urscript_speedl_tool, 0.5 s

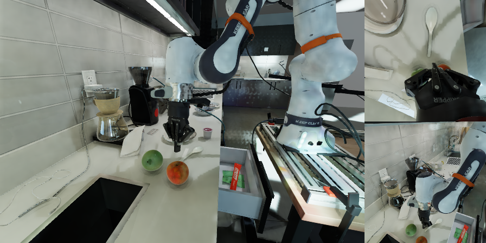R -17 268 459, -4 99 -15, 74 -7 -67, 0. Camera 340, 0 35 94, 100 0 0

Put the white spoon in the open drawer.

speedl(in_tool([0.096, -0.011, 0.020, 0.08, 0.17, 0.02]), a=5)
rq_move(151)
